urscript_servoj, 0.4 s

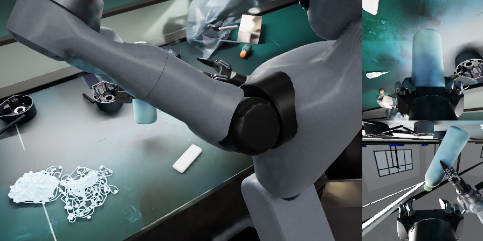R joints -70 52 -1 120 -153 -19 1, 424 1 251, 68 67 29, -70 71 0, 66. L joints 98 47 -39 -114 64 -6 -8, 504 170 171, 45 -44 -77, 62 78 -9, 80. Camera -267 507 849, 59 -38 -71, -54 -84 0
servoj([-1.2300, 0.9095, -0.0257, 2.0876, -2.6653, -0.3307, 0.0122]) # right
rq_move(67) # right
servoj([1.7077, 0.8176, -0.6823, -1.9866, 1.1210, -0.1001, -0.1463]) # left
rq_move(27) # left

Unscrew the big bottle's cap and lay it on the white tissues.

servoj([-1.1457, 0.9581, -0.0674, 2.0522, -2.6717, -0.2809, 0.0010]) # right
servoj([1.9163, 0.7646, -0.7474, -2.0073, 1.3023, 0.2548, -0.0391]) # left
rq_move(141) # left
